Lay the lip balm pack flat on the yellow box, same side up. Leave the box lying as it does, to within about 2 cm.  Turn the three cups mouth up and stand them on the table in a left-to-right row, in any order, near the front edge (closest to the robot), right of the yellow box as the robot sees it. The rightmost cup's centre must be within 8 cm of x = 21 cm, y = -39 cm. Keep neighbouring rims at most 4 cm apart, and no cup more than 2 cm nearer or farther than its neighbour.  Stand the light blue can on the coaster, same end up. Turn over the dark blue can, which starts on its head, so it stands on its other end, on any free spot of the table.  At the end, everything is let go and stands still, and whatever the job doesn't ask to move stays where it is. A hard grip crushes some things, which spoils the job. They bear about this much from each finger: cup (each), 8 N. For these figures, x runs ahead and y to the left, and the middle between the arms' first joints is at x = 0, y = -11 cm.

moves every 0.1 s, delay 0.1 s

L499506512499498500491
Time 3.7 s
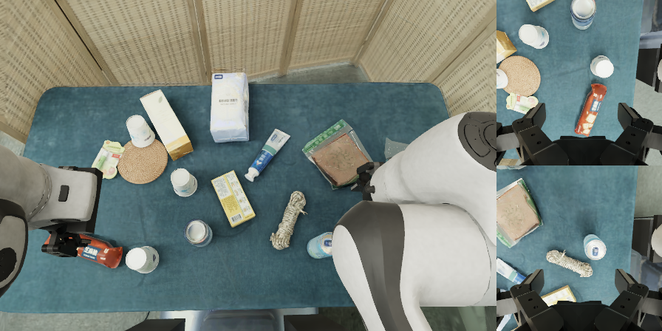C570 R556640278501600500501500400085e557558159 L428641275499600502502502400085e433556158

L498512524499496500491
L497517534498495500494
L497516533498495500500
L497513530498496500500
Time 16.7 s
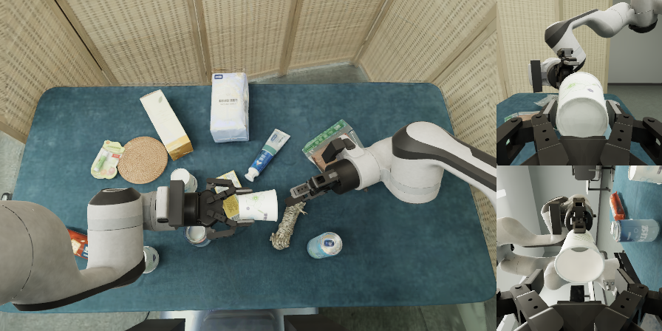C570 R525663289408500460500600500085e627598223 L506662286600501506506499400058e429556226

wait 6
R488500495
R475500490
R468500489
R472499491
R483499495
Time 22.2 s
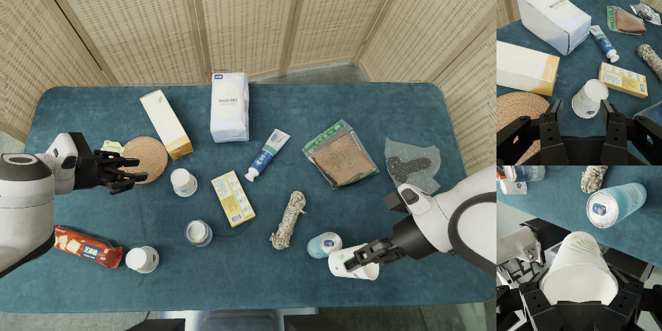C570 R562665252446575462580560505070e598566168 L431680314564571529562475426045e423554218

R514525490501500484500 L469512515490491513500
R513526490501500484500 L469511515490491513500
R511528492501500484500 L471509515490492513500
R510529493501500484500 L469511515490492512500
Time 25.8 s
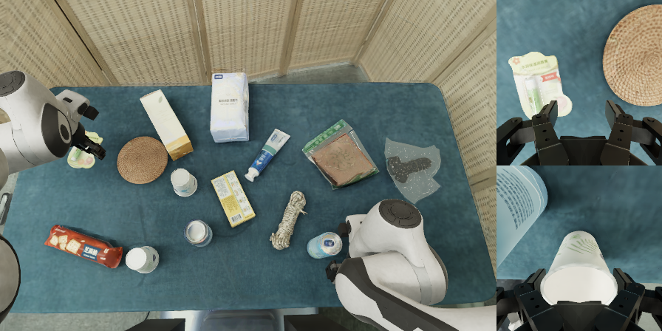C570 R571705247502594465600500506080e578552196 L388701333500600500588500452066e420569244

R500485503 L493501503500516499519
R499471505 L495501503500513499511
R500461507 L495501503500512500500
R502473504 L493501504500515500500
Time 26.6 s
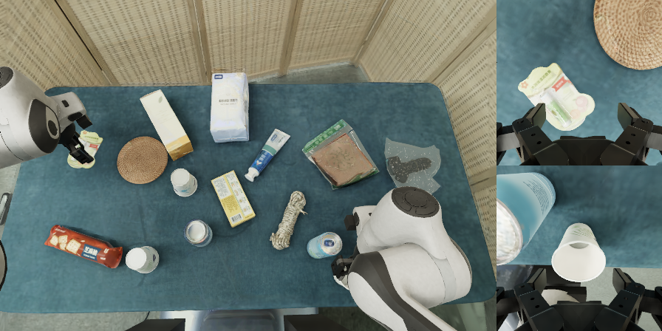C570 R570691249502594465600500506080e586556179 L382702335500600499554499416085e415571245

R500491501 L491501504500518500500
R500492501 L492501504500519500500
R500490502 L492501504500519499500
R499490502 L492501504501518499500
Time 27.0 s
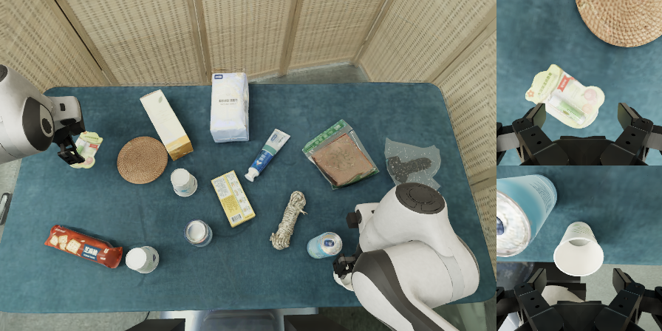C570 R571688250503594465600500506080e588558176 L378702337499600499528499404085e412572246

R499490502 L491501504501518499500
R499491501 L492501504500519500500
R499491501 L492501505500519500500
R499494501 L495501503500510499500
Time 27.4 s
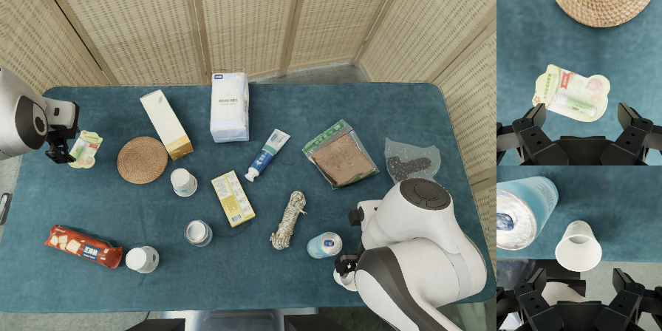C570 R571684250502594465600500506080e589559174 L374703338499600499500499400085e409574246

R499497500e505504496 L496501502500508499500
Re505503498 L496500502500513499500
L496500504501512500500
L494500503501511499500
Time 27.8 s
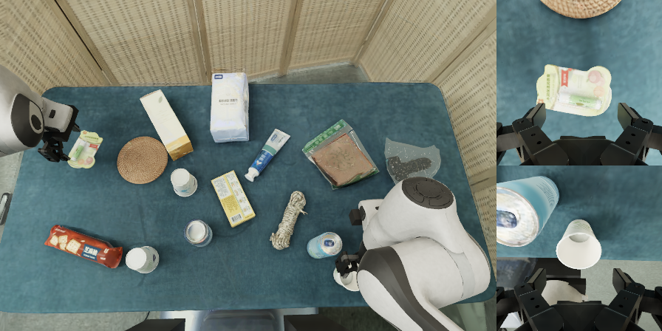C570 R570683250502594465600500506080e590560173 L372703339499600499485499401085e407575247

L494501502500513500500
L495501503500512499500
L498501502500506500500
hold
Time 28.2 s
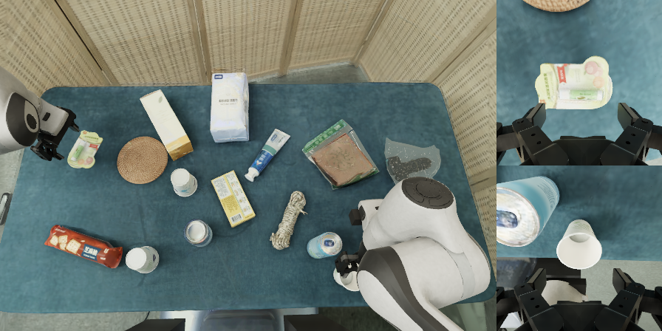C570 R570683250502594465600500506080e591560173 L370703340500600499471499404085e405576247

hold
hold
hold
hold
L500511500
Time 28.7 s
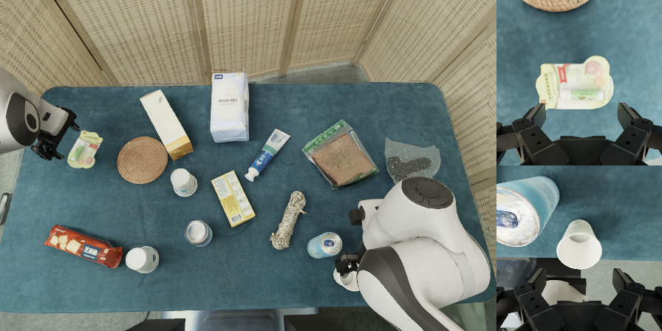C570 R570683250502594465600500506080e591560173 L370703340499600499471499404085e405577248

L500522500
L499528500501501499500
L499525501
L498515501
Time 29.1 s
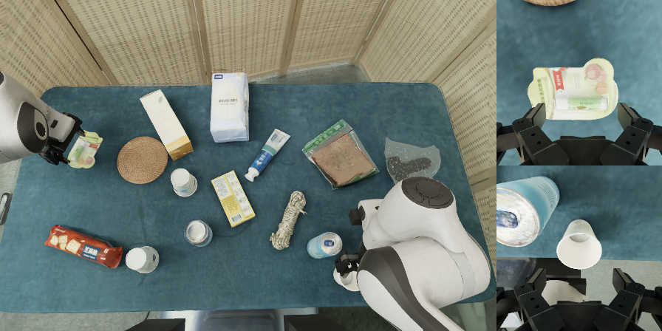C570 R570683250502594465600500506080e591560173 L370713339500600500470500405085e403580250

L500512502
L500508502
L500505502
L500501501500500500460
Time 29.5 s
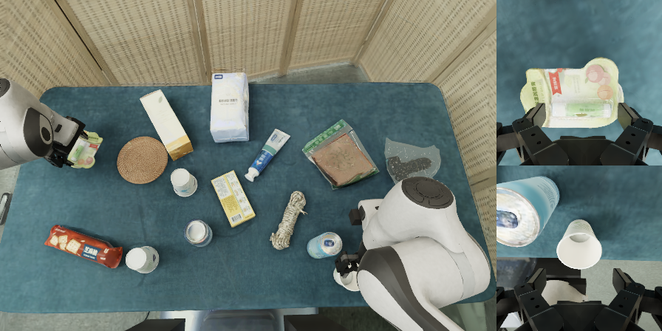C570 R570683250502594465600500506080e591560173 L371716339500600500470500405085e402583251

L499501501500500500460
L500501501500500500460
L500501501500500500460
L500501500500500500460
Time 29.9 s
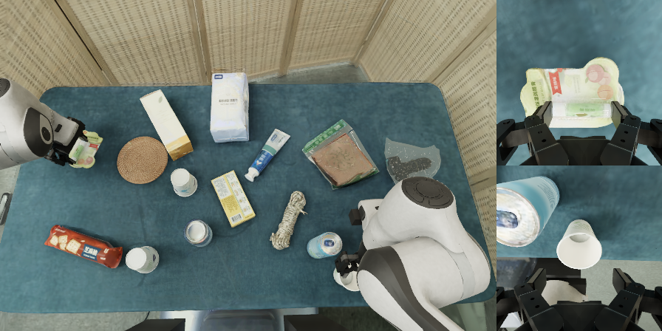C570 R570683250502594465600500506080e591560173 L370716339500600500470501405068e402583251

L500501500500500500460
L500501500500500500460
hold
L500479500
L500457500
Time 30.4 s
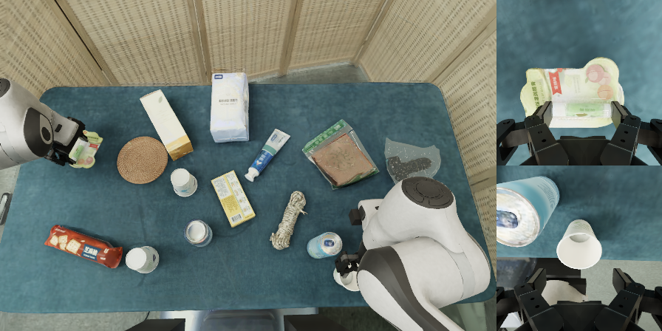C570 R570683250502594465600500506080e591560173 L370715340500600501470501405068e403580250

L500440499
L501441497
L501472497
L501494498
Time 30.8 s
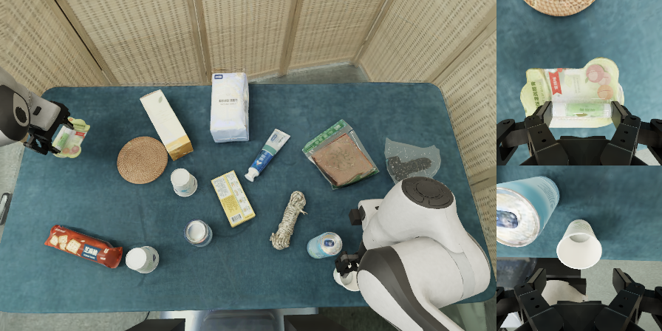C570 R570683250502594465600500506080e591560173 L370693340500600501470501405068e406573244

L501505499
hold
L500496500
L501497499
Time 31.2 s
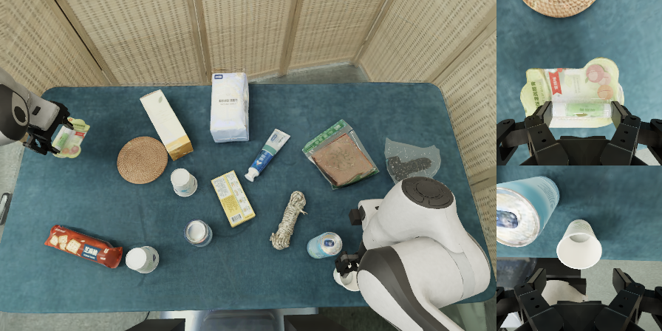C570 R570683250502594465600500506080e591560173 L370695340500600501470501405068e406573244

L501499498
hold
hold
hold
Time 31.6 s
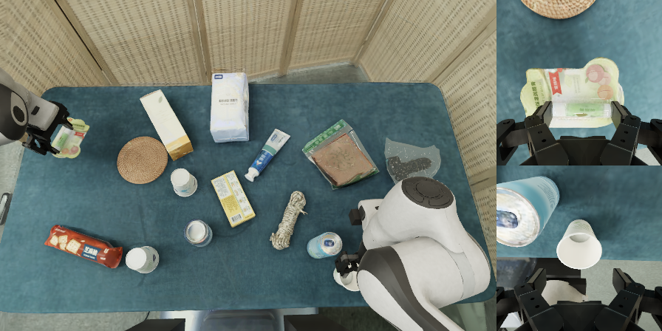C570 R570683250502594465600500506080e591560173 L370695339500600500470500405068e406572243

hold
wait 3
R508497504502502500505 L514497496500498500490
R515493507504503500505 L528495491500496500490
R520491508505504500500 L537493487500495501490
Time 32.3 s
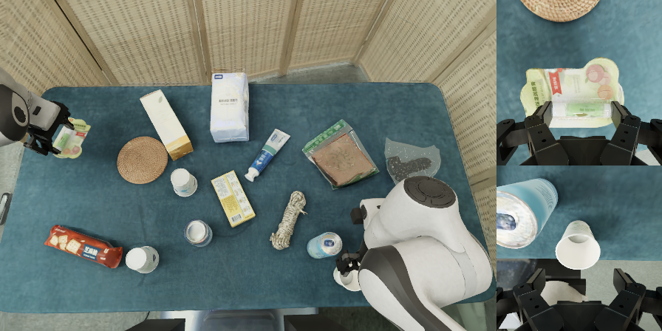C570 R573682252502595468600499504085e591561171 L376694338501600500473501404068e408570242

R518491506504503500500 L534493487500494501490
R517492506503503500500 L530495488500494501490
R518491508504503500500 L530495489500495500490
R519491507504503500500 L533495489500495500490
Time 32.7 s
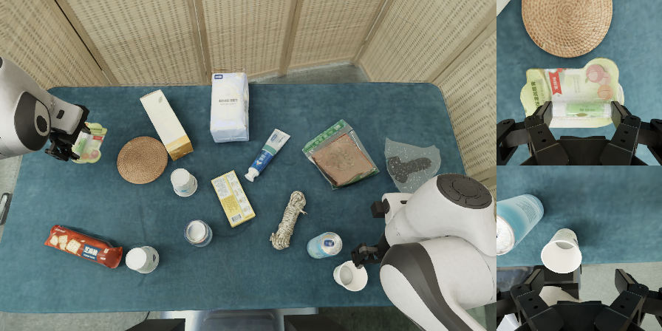C570 R580679256500596472600499498085e590562167 L390691333500600500481500402068e415564237

R518491506504503499500 L533495488500494500490
R517491506504503499500 L532496488500494501490
R517491507504503499500 L533496488500495500490
R518491507504504500500 L532496489500495500490
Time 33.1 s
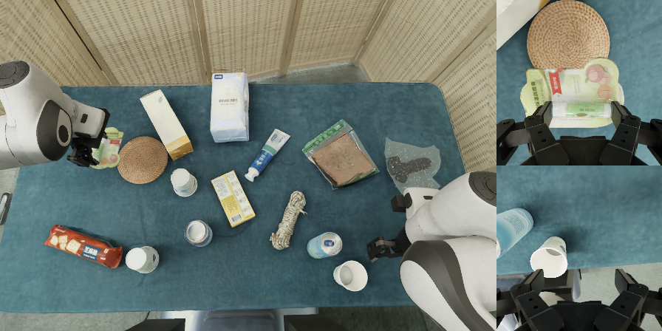C570 R588675259500598478600498493085e590564163 L404689329500600500489500401068e420560232

R519492507504503500500e504506492 L532496489500494500490
R518491508504503500500e504506493 L532496489500494501490
R517491507504503500500 L533497488500495500490
R517491507504503499500 L532497488500495500490
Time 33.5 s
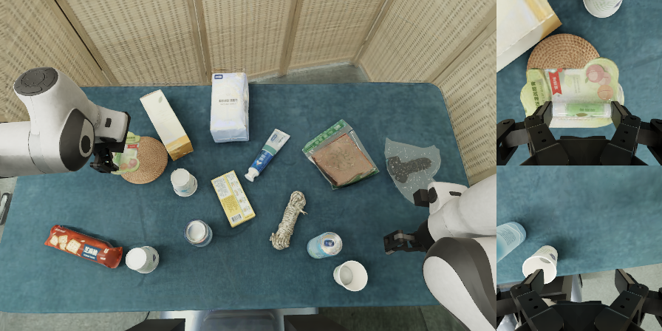C570 R595671262499599483599499487085e591565161 L418688324500600500497500400068e425558228

R518491507504503499500 L531498488500494500490
R518492507504503500500 L532498489500494501490
R518492507504503500500 L534498489500495500490
R518491507504503499500 L533498489500495500490
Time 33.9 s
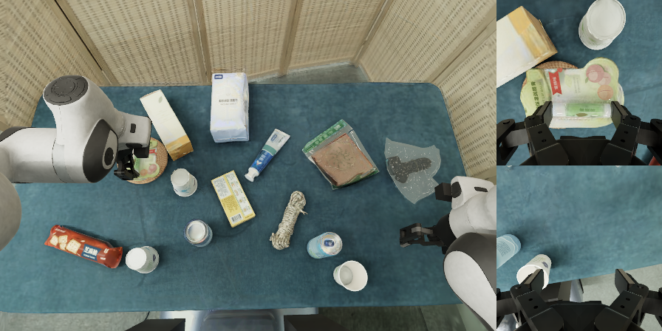C570 R602668266499599488598499482085e590566160 L432687319500600500505500400068e429555224

R518491507504503499500 L532499489501494500490
R518491507504504500500 L532499489501494501490
R518492508504504500500 L533500488500495501490
R518492507504503499500 L532501489500495500490
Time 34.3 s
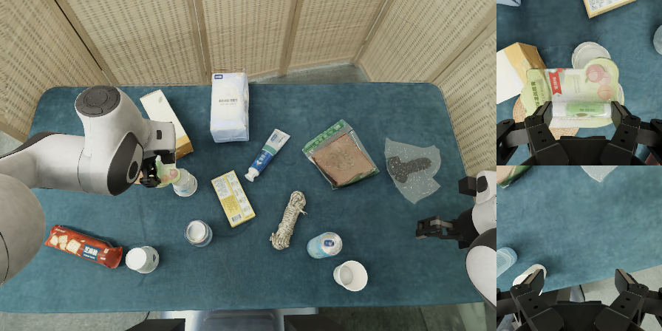C570 R610664269499600494597500476085e590566160 L446687314500600500513500401068e433554221

R517492507504503499500 L531502490500494500490
R518492507504503499500 L532503489500494500490
R519492508504503500500 L533503488500495500490
R511495505 L533504489500495501490
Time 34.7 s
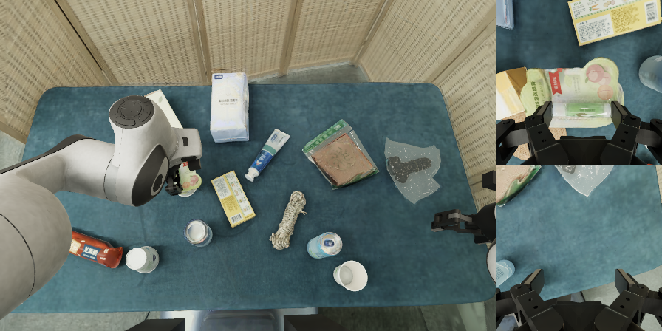C570 R617660272499600500596500472085e591566160 L460688310500600500521500402068e436554220

R503499501 L531505489500494501490
R497501500 L532507490500494500490
L532509491500495500490
L531511491500495500490
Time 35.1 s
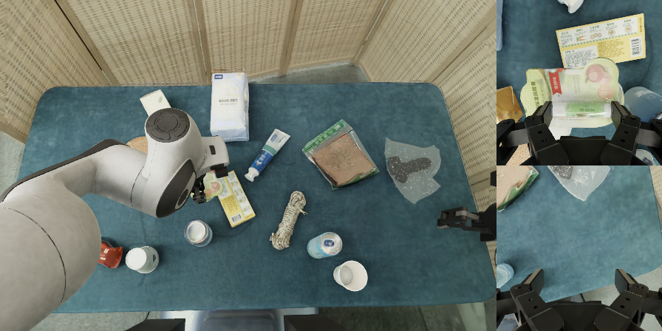C570 R618660273499600500596501472085e591566160 L474690305500600500529500404068e439555221

L531512491500495501490
L530515492500494500490
L529518492501494500490
L516512497
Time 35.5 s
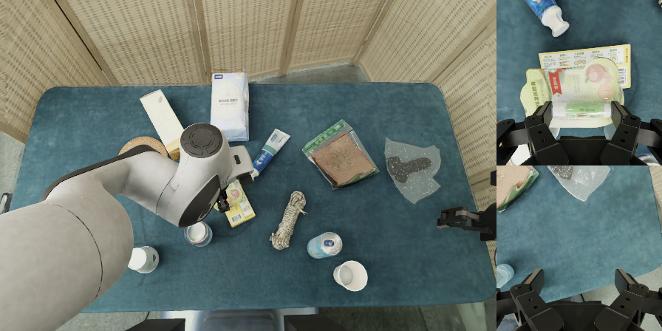C570 R618660273499600500596501472085e591566160 L486696301500600500537500407068e442556225

L510514498500498501490
L507516500500497501490
L511521498500497501490
L509512499
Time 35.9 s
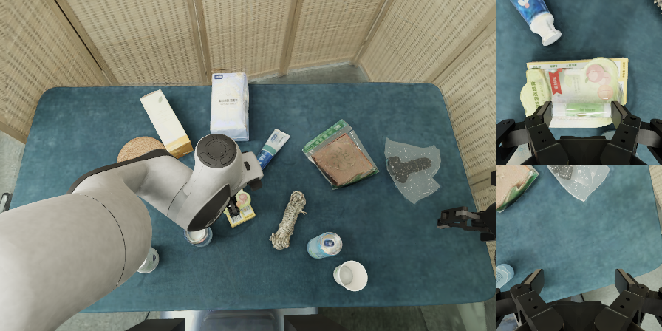C570 R618660273499600500596501471085e591566160 L491703299500600500541500409068e444559229

L501507502500499500490
L498508504
L500513501500499500490
L502511501
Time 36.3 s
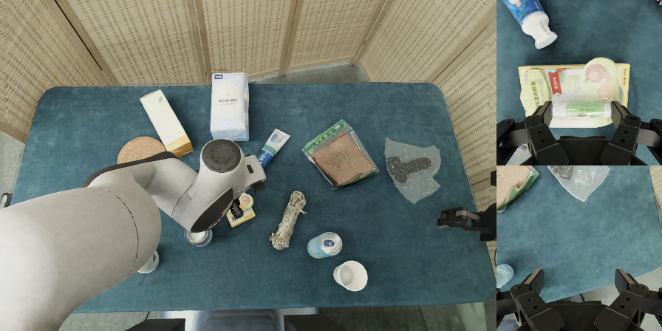C570 R618660273499600500596501472085e591566160 L491707299500600499542499409068e445561232

L501507502501499501490
L500506502
L501508502500499500490
L501509501
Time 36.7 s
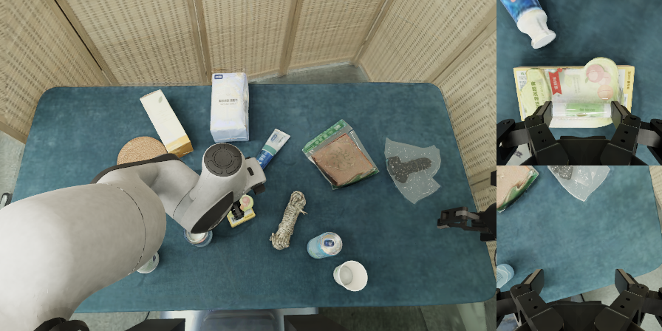C570 R618660273499600500596501472085e591566160 L491709299500600500543500410068e446562235

L501506502
L500502502
hold
hold
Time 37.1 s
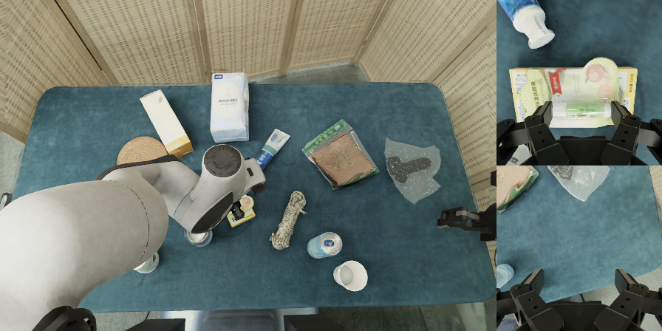C570 R618660273499600500596501472085e591566160 L491711299500600500543500410068e446563236

hold
hold
L500500500500500501517
L500500500500499501517
L501500500500499500517
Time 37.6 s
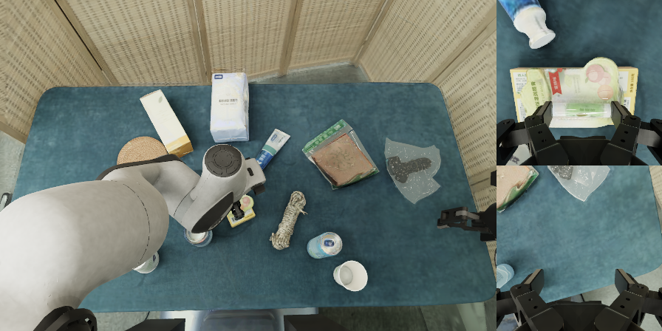C570 R618660273499600500596501472085e591566160 L491711299499600500544500410074e447563236

L500500501500500500511
hold
hold
L501484499
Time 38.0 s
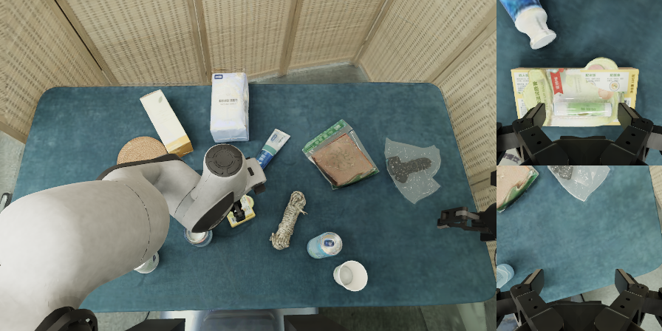C570 R618660273499600500596501472085e591566160 L491711300499600500544500410085e446562234

L503468499
L511462493500501500495
L517471487500501500495
L524485484
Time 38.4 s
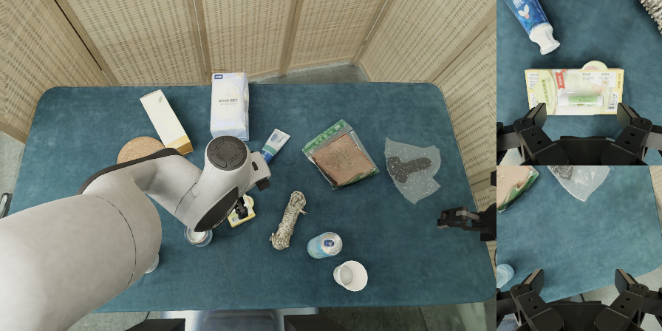C570 R618660273499600500596501472085e591566160 L496698298499600501543501410080e446558227

L524487486
L525485486
L526485485
L526487484
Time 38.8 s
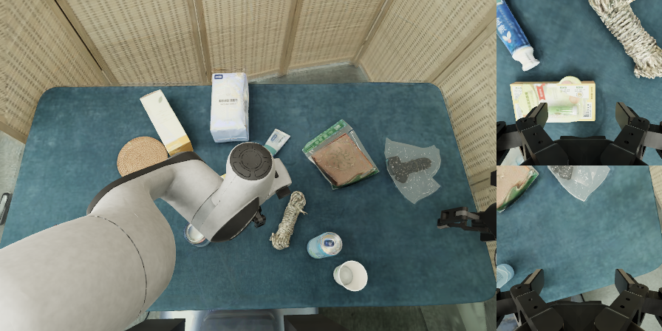C570 R618660273499600500596501472085e591566160 L506693292500600501543501410080e448557223

L526489485
L526489485499501500500
L527489485
L527489486
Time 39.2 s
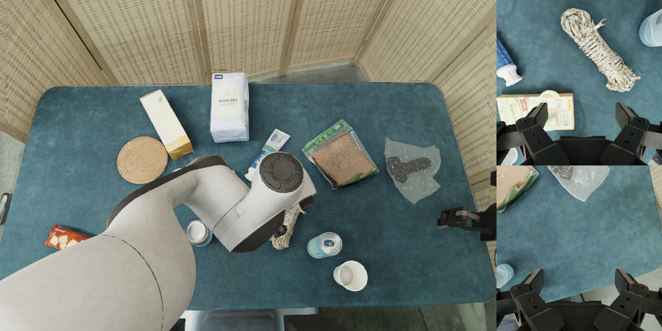C570 R618660273499600500596501472085e591566160 L518688286500600500542500409080e450556220

L527490486
L527491485
L527491486
L527491486
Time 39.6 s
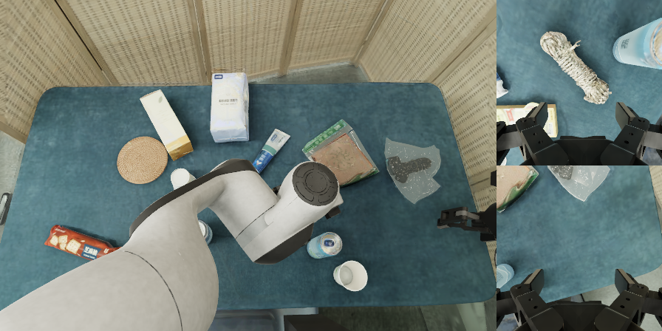C570 R618660273499600500596501472085e591566160 L529684280500600500542500409080e452556219

L527490486500501501500
L527491486
L527491486
L515495492
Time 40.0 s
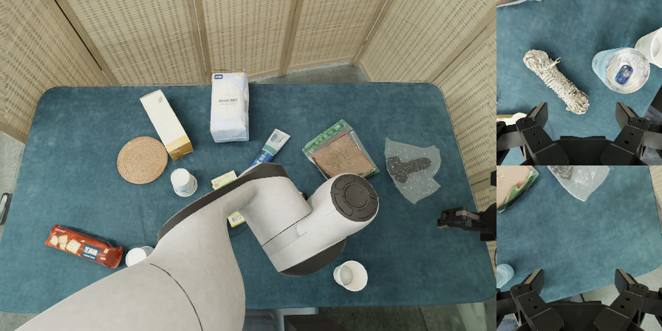C570 R618660273499600500596501472085e591566160 L541680274500600499541500409080e455557219

L513495493
L513495494
L518494491
L511497494
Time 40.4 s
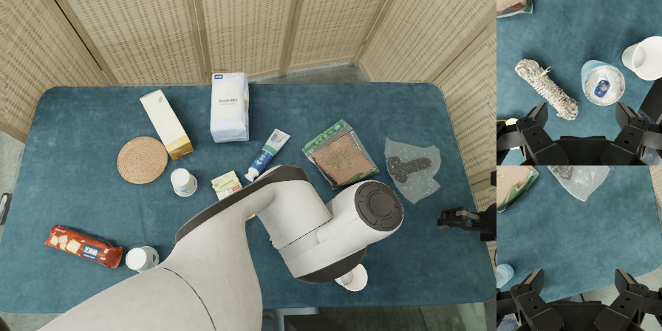C570 R618660273499600500596501472085e591566160 L548678270500600499541500409080e457558219

L506498497
L506498497
L509497495
L508497496501501500500
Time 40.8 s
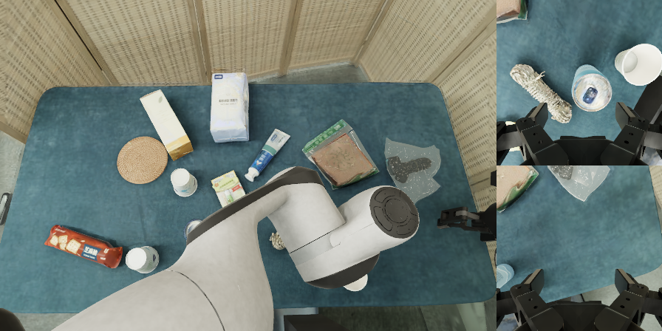C570 R618660273499600500596501472085e591566160 L550677269499600499541500409080e458558219

L506498498
L506498497
L507498496
L506499497
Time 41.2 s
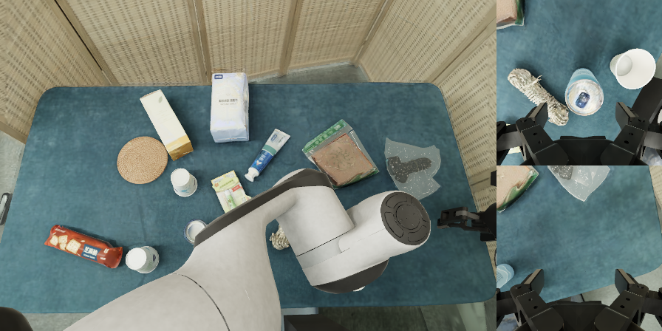C570 R618660273499600500596501472085e591566160 L553676268500600500540500408080e459559219

L503499499
hold
hold
hold
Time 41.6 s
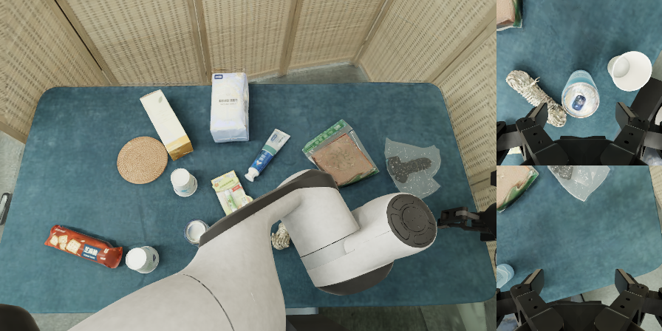C570 R618660273499600500596501472085e591566160 L554676267500600500540500408080e460560220

L500513500
L501527501
L502534501
L502530502
L501518501
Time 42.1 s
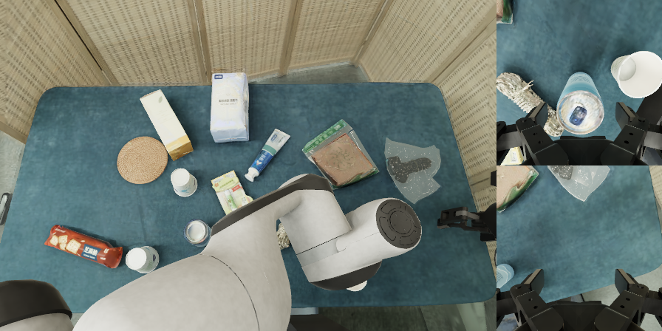C570 R618660273499600500596501472085e591566160 L554688268499600500540500408080e463562224

L500514500
L500510500
L500506501
L500502501500500500460
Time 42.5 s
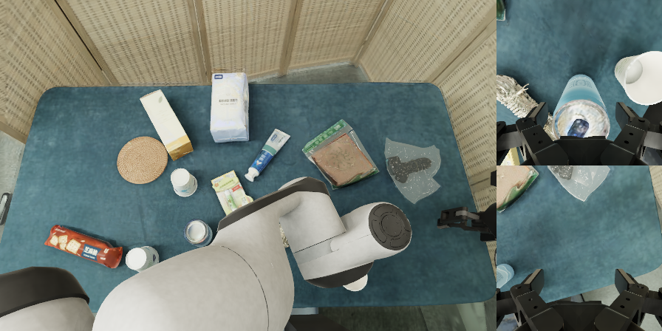C570 R618660273499600500596501472085e591566160 L554692268499600500540500408080e464564226

L501500500500500500460
L500500500500500500460
L500500500500500500460
L500501500500500500460
